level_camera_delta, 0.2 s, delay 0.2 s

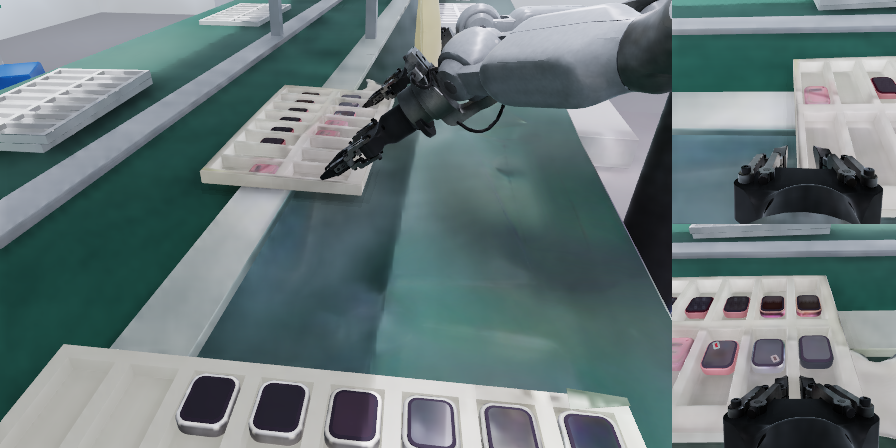R 70 395 1168, -78 61 16, 21 0 98, 14. L -17 366 746, -76 63 17, 22 0 98, 33. Camera 425, -1 54 84, 100 1 0

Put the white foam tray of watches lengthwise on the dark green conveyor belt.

R500500500500500500486 L505517500500499502501
